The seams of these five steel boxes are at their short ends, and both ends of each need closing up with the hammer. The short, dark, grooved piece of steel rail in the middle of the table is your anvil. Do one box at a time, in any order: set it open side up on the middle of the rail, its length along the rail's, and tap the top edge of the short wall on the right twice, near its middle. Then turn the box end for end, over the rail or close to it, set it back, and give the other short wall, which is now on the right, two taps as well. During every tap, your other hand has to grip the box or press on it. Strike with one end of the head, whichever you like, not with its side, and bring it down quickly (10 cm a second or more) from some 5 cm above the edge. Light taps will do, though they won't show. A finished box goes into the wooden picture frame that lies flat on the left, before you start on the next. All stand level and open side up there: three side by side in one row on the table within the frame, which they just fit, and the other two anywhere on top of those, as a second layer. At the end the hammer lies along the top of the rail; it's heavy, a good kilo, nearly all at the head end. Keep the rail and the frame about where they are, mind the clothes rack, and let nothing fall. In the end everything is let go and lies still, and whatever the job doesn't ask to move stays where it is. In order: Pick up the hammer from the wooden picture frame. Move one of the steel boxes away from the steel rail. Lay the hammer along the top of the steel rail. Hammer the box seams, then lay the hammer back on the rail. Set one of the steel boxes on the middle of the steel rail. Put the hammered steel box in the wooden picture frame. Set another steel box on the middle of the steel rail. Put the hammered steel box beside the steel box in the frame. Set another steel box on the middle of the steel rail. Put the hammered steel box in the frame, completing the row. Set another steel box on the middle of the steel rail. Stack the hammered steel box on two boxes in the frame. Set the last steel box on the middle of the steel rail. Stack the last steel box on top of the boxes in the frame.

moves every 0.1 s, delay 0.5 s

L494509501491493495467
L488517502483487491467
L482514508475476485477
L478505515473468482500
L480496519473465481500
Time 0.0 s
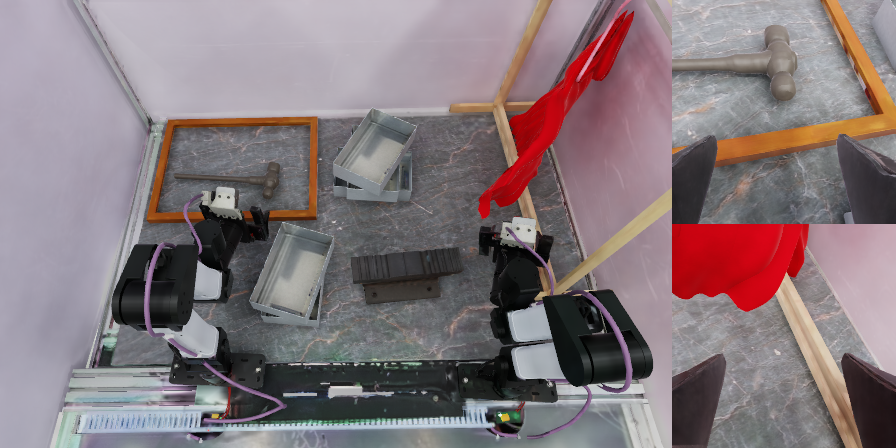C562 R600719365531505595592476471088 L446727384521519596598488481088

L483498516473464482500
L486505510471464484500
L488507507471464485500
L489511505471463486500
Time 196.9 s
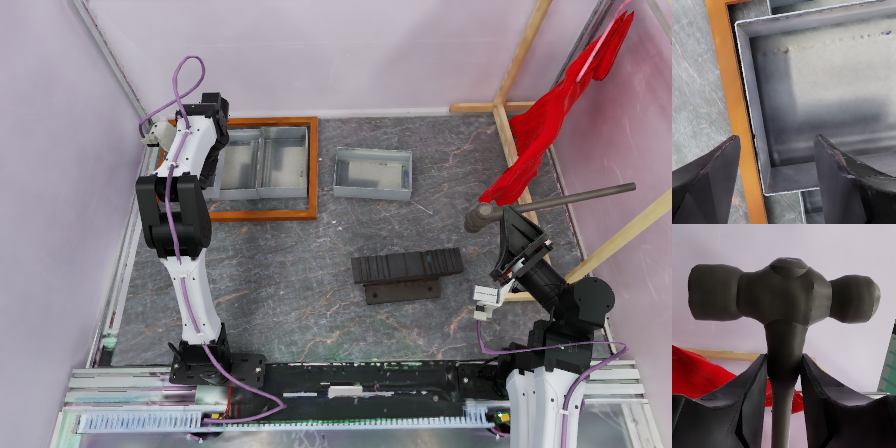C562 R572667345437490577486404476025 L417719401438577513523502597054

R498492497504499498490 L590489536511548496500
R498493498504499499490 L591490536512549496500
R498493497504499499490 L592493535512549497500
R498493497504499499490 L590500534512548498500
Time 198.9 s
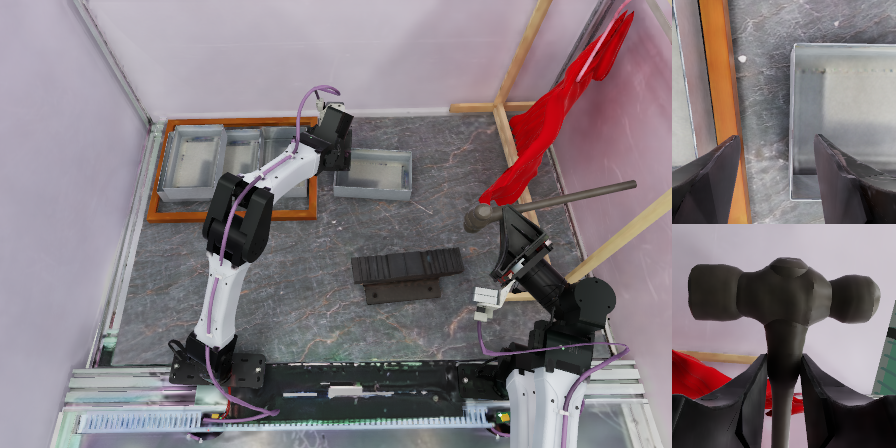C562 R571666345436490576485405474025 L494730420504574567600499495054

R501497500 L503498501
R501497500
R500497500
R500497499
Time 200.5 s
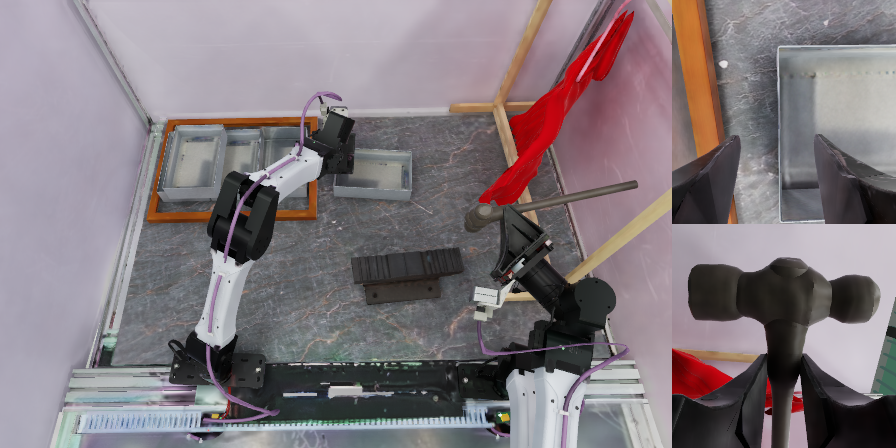C562 R571666345437490577484405474025 L497741421506577564600499492054

R500497500 L502493506
R500497500 L502493506
R499497499 L502493506
R500497499 L502493505
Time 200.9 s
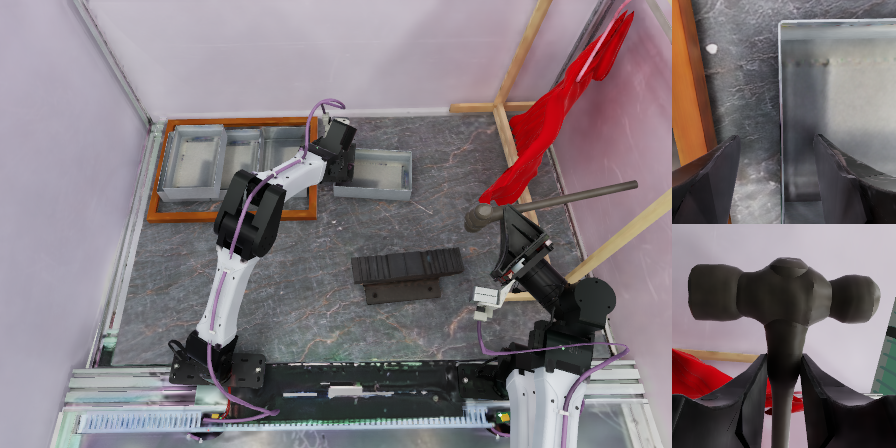C562 R571666345437490577484405474025 L497744420506578562600499492054

R500497500 L502493505
R500497500 L501495504
R499497499 L500497502
R500497499
R500497499
R500497500
R500497499 L500500500499499500460
R500497499 L501500500499500500460
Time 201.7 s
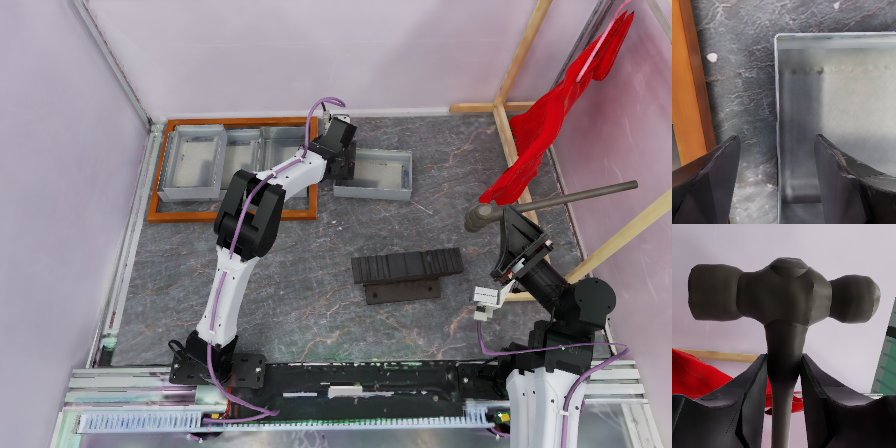C562 R571666345437490577484405474025 L497742422506577564600499492054

R500497500 L500501500499500500460
R500497499 L499503497499500501484
R500497499 L498505496498500501491
R500497499 L499505496
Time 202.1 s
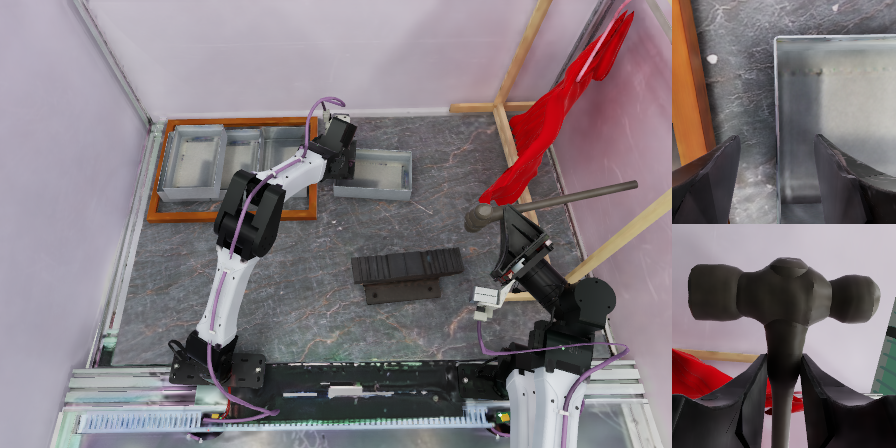C562 R571666345437490577484405474025 L497742422506577564600499492043

R500497499 L499496494495499501500
R500497499 L500488492492498501500
R500497499 L506464493492494497498
R499497499 L512441494494491492498
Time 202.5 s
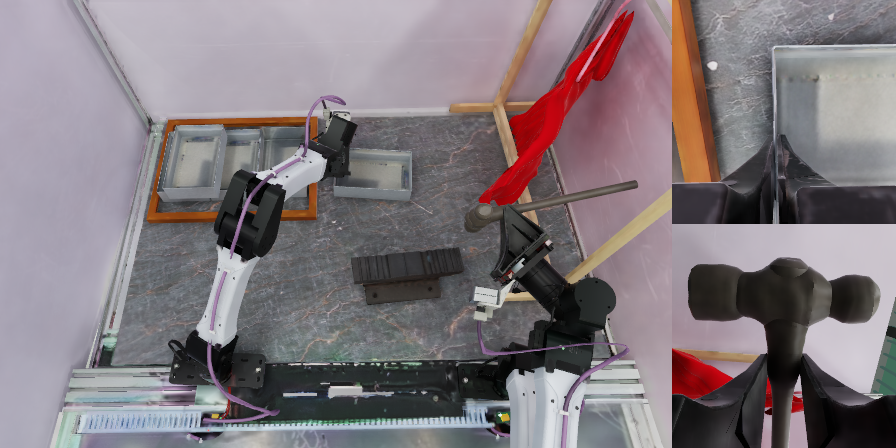C562 R571666345437490577484405474025 L498741423506576565600498492003

R499497499 L510430475496486489498
R499497500 L507425458499482487498
R500497500 L503433436498481489498
R500497500 L502430423499481489498
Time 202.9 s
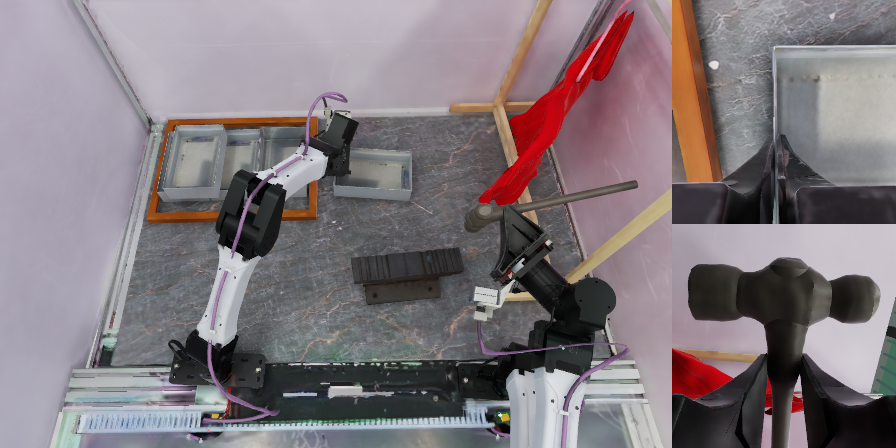C562 R571666345437490577484405474025 L498738422503580560600501493003

R500497499 L506426423502482488498
R500497499 L506430425504481488498
R500497499 L504437427505481489498
R500497499 L500446428506481491498
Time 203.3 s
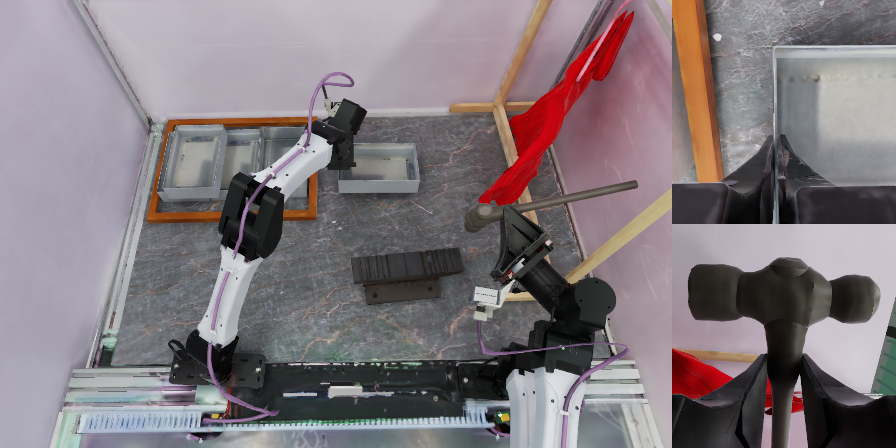C562 R571666345437490577484405474025 L499728409498585553600499505003

R499497499 L497455427508484495498
R499497499 L496460428511486498498
R499497499 L509466430515492496498
R500497499 L521470433518497494498
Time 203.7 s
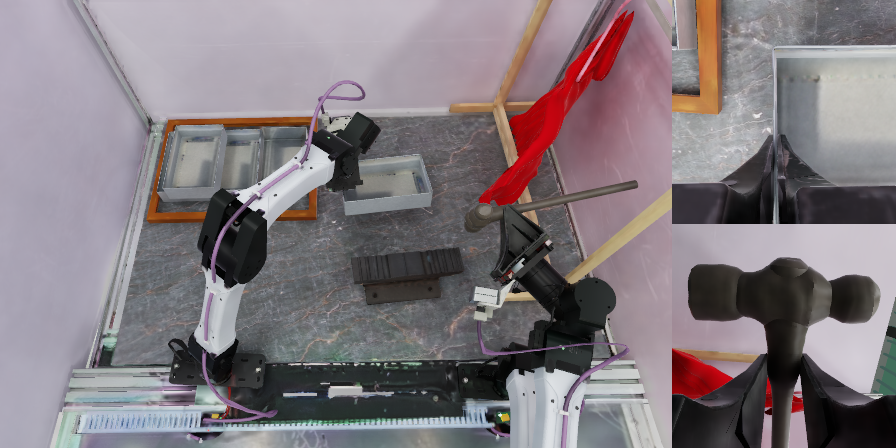C562 R571666345437490577484405474025 L503714388497585552599495514003

R500497499 L524482442516501492498
R500497500 L523491452513503491498
R499497500 L508500474509500492498
R499497499 L499503493508496493498
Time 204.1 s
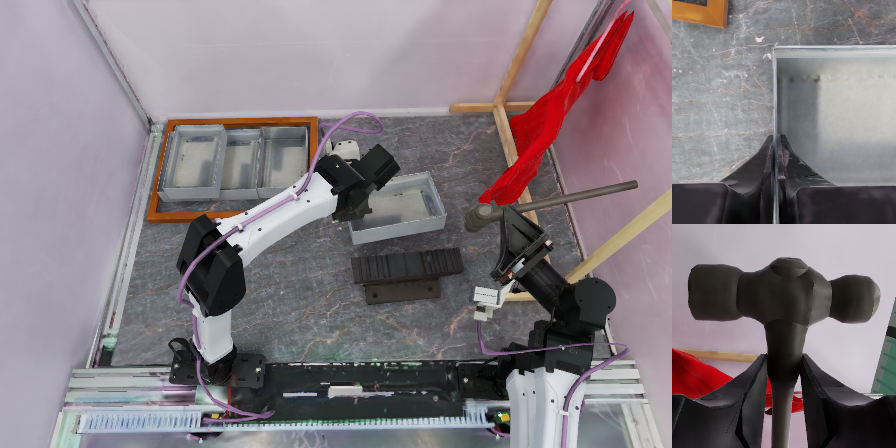C562 R571666345437490577484405474025 L506706363492583555598497518003

R500497499 L493498506507493493498
R500497499 L493492509507493493498
R500496499 L495486509507494493498
R499495499 L495485509507494493498
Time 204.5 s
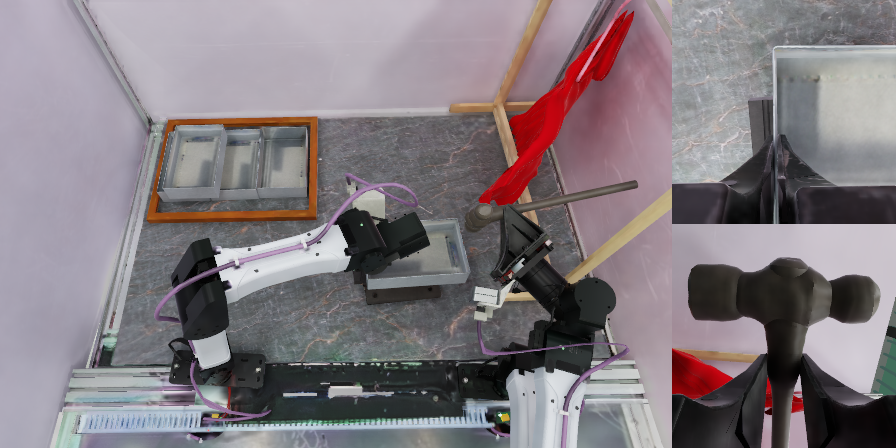C562 R571666345437490577484405474025 L514709341499580560600498504003

R500495499 L495485509507494493498
R499495499 L495485509507494494498
R499495499 L495484509507495494498
R499495499 L495484509507495494498
